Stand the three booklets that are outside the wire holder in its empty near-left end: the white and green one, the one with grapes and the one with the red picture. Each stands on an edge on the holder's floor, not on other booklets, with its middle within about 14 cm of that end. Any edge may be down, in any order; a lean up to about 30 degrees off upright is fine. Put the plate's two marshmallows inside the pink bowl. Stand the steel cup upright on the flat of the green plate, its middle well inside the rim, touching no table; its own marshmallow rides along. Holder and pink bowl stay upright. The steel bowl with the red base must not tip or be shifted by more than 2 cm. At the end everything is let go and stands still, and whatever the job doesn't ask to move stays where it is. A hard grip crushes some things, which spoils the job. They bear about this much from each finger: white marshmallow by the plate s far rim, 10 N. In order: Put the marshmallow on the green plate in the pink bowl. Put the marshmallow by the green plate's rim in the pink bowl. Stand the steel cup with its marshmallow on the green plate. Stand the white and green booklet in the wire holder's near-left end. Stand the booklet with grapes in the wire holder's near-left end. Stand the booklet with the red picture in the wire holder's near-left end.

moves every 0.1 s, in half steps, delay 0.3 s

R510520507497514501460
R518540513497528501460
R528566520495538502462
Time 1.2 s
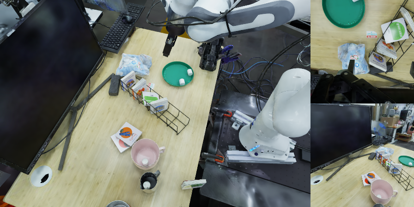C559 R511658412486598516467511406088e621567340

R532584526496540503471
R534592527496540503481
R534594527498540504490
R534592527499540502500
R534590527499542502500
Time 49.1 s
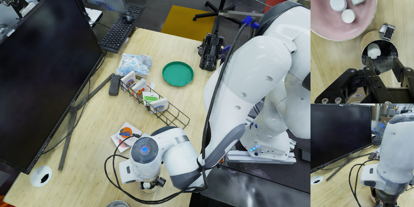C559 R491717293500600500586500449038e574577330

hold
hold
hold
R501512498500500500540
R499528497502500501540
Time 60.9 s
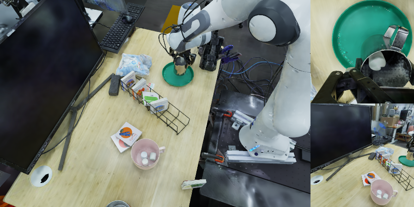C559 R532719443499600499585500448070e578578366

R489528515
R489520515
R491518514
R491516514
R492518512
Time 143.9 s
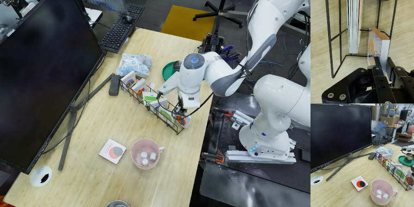C559 R531719369500600499567501574015e627592399

R503502504
R503502504
R505502503
R505502503
R505502503
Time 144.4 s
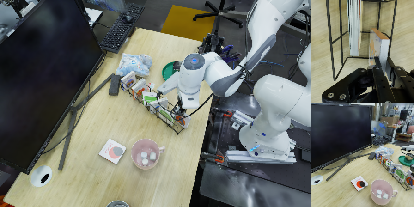C559 R530720369499600499568501573014e626591398

R505498504504500495490
R505494504506500492490
R506494505513500486490
R508494506521500479490
R509496509518500480490
R509500509515500483490
R511500510510500489490
R514502513505502489490
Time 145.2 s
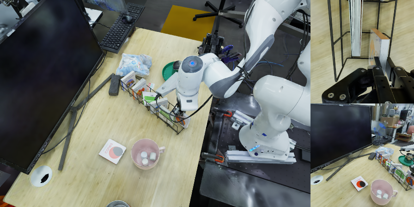C559 R529720369502600504568496573014e623589397

R516502514504502491490
R516502514502502492490
R516502514502502492490
R516502514502502492490
R516502514502502492490
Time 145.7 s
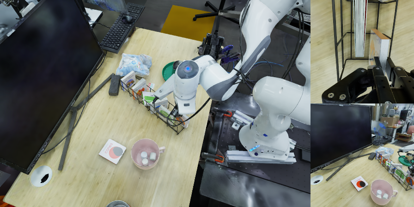C559 R529720368505600508568491573014e618587395

R516502514502502492490
R516502514502502492490
R516502514502502492490
R516502514502502492490
R516502514502502492490
R516502514502502492490
R516502514502502492490
R516502514502502492490
R516494514502502492490
R516488514502502492490
R516482514502502492490
R516476512502502492490
R513476506501502494490
R509476500
R506482496
R506488496
R507496494
R507500494
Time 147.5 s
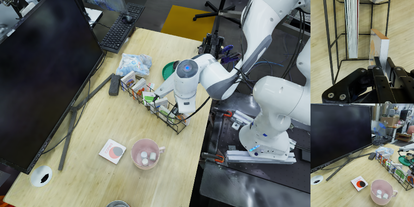C559 R530718370507599510568488572014e619586394

R505506494
R504508491
R504508491
R504506495e501510512
R504504497e504510511
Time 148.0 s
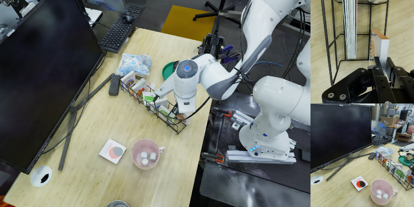C559 R530719371507599511568487572014e618586394

R505502498
R505502498
R505502498
R505502498
R505502498
R505502498
R505500498
R505500498
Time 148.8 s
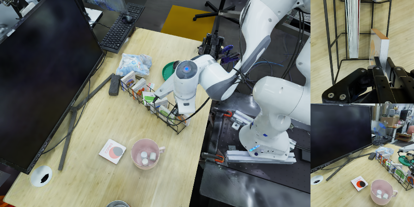C559 R530720370507599510568488572014e617586395

R505500498
R505500498
R508500502499498497514
R510500502499498497508
R509500504498498499508
R502498501
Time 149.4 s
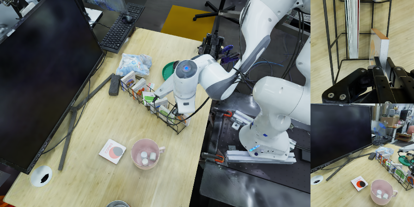C559 R530720370508599509569488572014e618587395

R495478496
R494460495498496504500
R494432495
R493412492497500505500
R490418489497516507500
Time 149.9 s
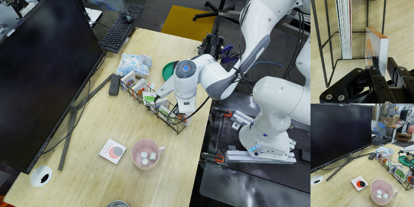C559 R532720371511599510569486571022e619587396

R488434488498532510500
R485454484500544509500
R482466482502552510500
R478474481503554508500
R475476482505556509500
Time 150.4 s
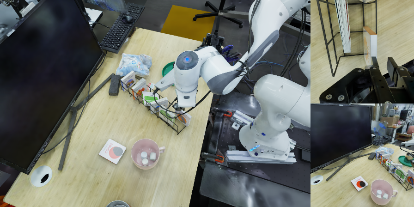C559 R531710372510599509575487564022e626588395

R472480484505556509500
R466482484506556510500
R463486485506558510500
R461488484509558509500
R459488483509556509500
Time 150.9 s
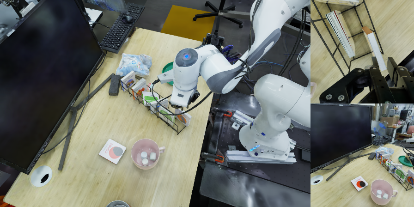C559 R530708369510599507593489535022e626586393

R458490480509556509500
R458490482509556509500
R458492482509556509500
R458492482509556509500
R456492481508556511500
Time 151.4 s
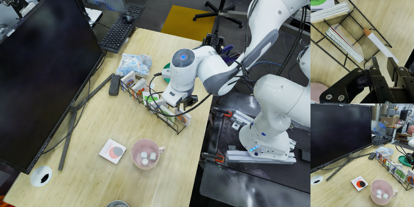C559 R527707367509599506600491499022e621582389

R456494481508556511500
R456494481508556511500
R458494482509556509500
R458494482509556509500e449460421
R456494481509556509500e448462418
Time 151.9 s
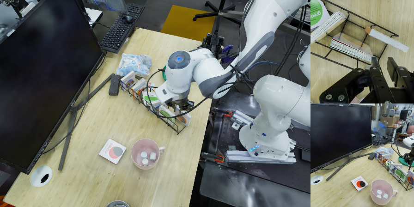C559 R523707365509599506593494463022e616578383

R455496483511556510500
R456498486511556510500
R457500484511554510500
R458500482509552509500
R458500482509548509500
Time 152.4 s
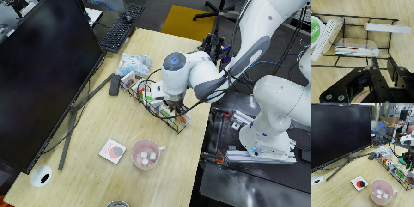C559 R519708363508600505573498432022e610574375

R461498484509540509500
R463498485509538509500
R463498485507538508500
R464500483506536507500
R467498485506524507500
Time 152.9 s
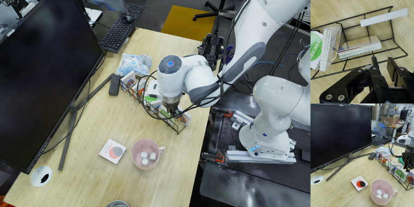C559 R515708362507600506549502413022e604571368

R472498489506512507500
R477498489506506507500
R479498488504502506500
R479496488502502505500
R480496486
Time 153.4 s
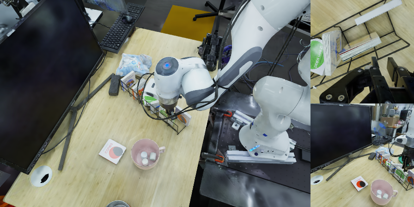C559 R513708361507599507534504406022e601570363

R483498490
R489500495
R494500499
hold
hold
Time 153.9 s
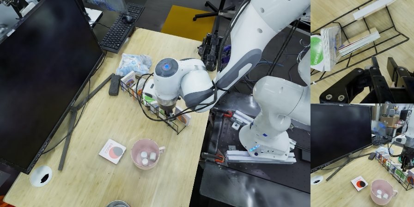C559 R510708360505600507532505406022e600570361

hold
R495500497499516502500
R487502494500532504500
R479504492502546505500
R476506491505552504500
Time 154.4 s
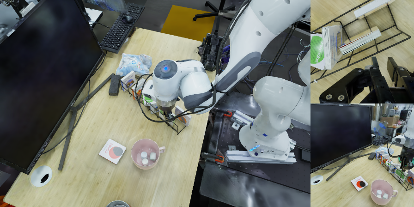C559 R510708360505600508532506405022e599569359

R471508491505554504500
R468508489507554503500
R467510491507554503500
R465510494507554503500
R462512495507554503500
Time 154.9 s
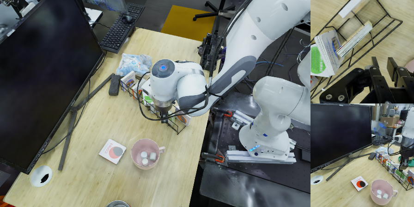C559 R506708357504600505502505400022e596569353

R461512497509554504500
R459512498509554504500
R458512496509554504500
R456514495507554503500
R455514496505554503500
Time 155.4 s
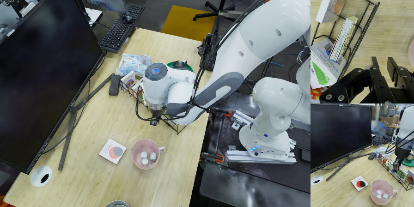C559 R500710355503600504466505406022e588570339

R453516500505554503500
R452516499504554500500
R451516497503556499500e452534453
R451516492501556498500e452536457
R449516491500556500500
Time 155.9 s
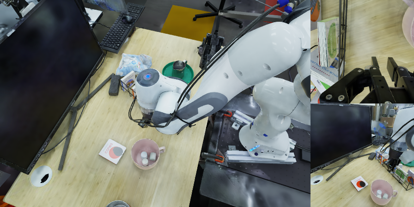C559 R492713353501600505435505424022e581574325

R448516489498556499500
R444516487498556499500
R442518486498556499500
R440520487498556499500
R440520487496556498500
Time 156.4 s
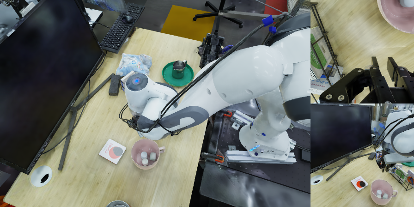C559 R483716351500600505412503452022e573581317

R438522486496554498500
R436522485496554498500
R436522485496554498500
R436522485496556498500
R439522484496554498500
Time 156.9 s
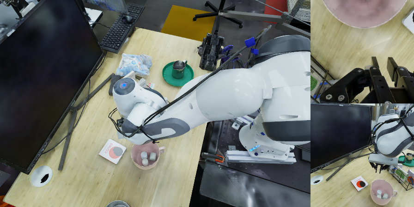C559 R473720349500600504401500486022e565589311

R444520487496548500500e459544498
R453514487496538498500e468534502
R461510488495534497500
R468504487494530499500
R473502487494526499500
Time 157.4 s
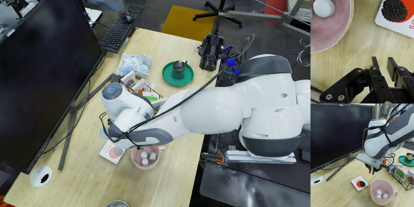C559 R463726347500600503402499520022e557598307

R479498488494518499500
R482500487495518497500
R484502488495520497500
R484504488495522497500
R485502489495518497500
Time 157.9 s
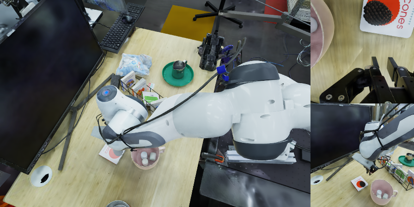C559 R458729347500600502407499537022e553603307

R490496489495512497500
R492492489496506498500
R494488488
R494486488
R496486489
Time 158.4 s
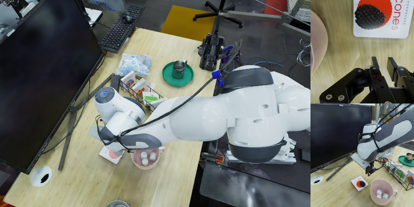C559 R456731346500600502412499547022e552606306

R497486492
R500490496
R501492498
R503494499
R503494499
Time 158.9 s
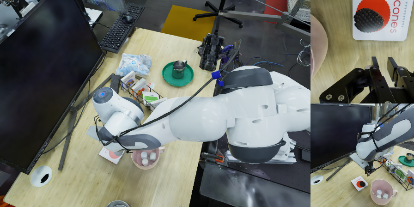C559 R456731345500600501412500548022e552606306

R504494497
R504496500
R504496500
R506498501
R505500503
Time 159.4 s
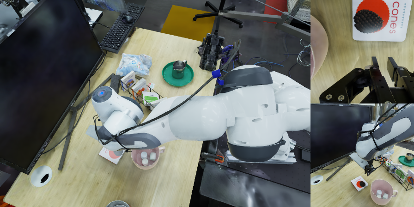C559 R455730345501600500412500548022e551606307

R505502503
R505502503
R505500503
hold
hold
hold
